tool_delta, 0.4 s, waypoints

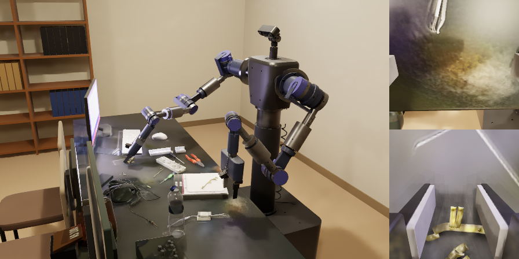R -405 871 1860, -58 81 4, 7 0 100, 32. L 157 775 1337, -2 100 0, -34 0 94, 90. Camera 890, 0 34 94, 100 0 0

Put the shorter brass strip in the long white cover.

R500499500501500499493 L500500500500500500499
